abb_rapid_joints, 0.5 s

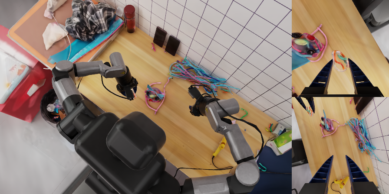R joints -88 -66 75 -101 81 -60 66, 425 -93 273, 15 37 -92, 98 -21 7, 40. L joints -27 67 -37 -103 -100 -71 -1, 297 247 90, -8 -30 -95, -88 47 -8, 48. Camera 6 -101 1473, 23 18 -96, 64 -77 1
T_ROB_R: MoveAbsJ [-87.9,-65.8,75.0,-101.0,80.7,-60.5,65.6], vmax, fine, tool0;
T_ROB_R: g_MoveTo 39.9;
T_ROB_L: MoveAbsJ [-26.7,66.8,-37.5,-103.2,-100.0,-71.2,-1.4], vmax, fine, tool0;
T_ROB_L: g_MoveTo 47.7;

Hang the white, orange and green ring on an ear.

T_ROB_R: g_MoveTo 40.8;
T_ROB_L: MoveAbsJ [-55.5,59.2,-54.8,-104.2,-98.8,-73.9,-12.4], vmax, fine, tool0;
T_ROB_L: g_MoveTo 37.2;
